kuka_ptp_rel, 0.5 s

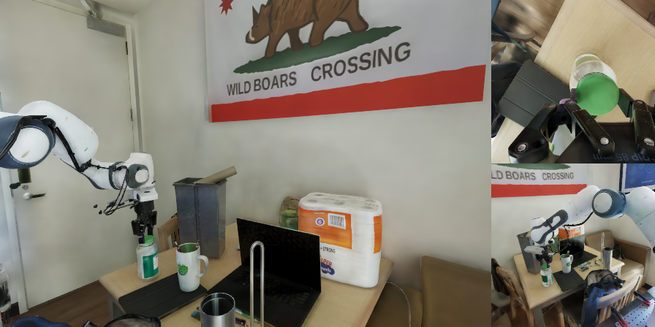R joints 16 42 12 -81 -10 122 86, 656 303 168, 0 0 -100, 85 53 0, 58. Camera 218 -619 569, 75 65 -11, 66 -75 -2

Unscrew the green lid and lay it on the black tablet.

PTP_REL {A1 -3.96, A2 0.59, A3 5.25, A4 -0.48, A5 -5.19, A6 0.16, A7 -45.18}
GRIP(18.2)
